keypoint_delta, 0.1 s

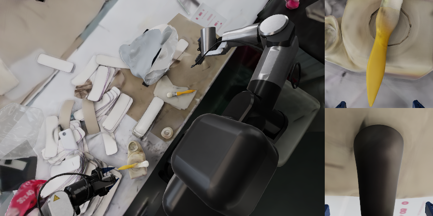R 284 911 529, 28 86 42, -84 0 55, 76. L -237 849 -192, 53 82 22, 40 -1 -92, 51. Camera 1037, 0 99 16, 100 0 0

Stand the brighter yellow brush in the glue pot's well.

R500500500496500502504500497 L498503505502497500511497494
